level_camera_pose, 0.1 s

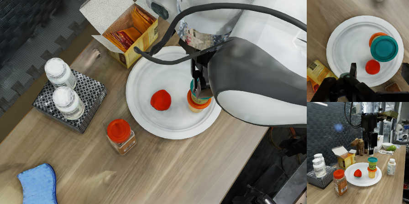R 76 580 260, 1 100 2, 13 2 -99, 69. Camera 736, 0 95 32, 100 0 0
R519645315501600502513502401069

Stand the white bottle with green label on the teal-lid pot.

R532643314500600500516500401069
